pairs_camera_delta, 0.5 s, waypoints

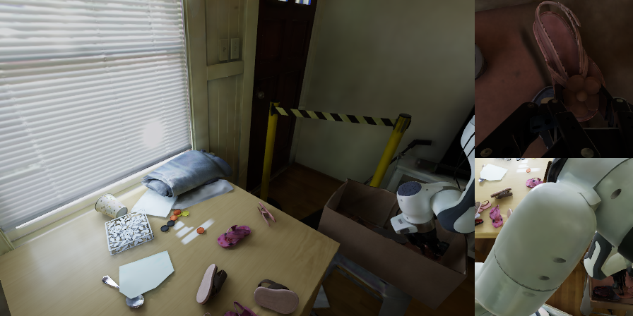R 755 374 903, 50 79 36, 46 11 -88, 39. Camera 754, 3 -85 -52

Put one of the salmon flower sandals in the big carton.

position x=-4 y=-2 z=+20 rotation rx=+1.5 ry=-0.6 rz=-0.3 grip=-39
